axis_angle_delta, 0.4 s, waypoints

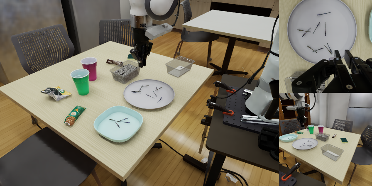R 534 76 193, -2 0 -100, 24 97 -1, 16. Camera 215 790 583, 35 -74 -58, -91 -42 -1

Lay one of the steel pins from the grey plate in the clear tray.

position: -2.5 -2.4 -15.5; rotation: 0.37 -0.83 0.42 1.1; gripper: 1.5
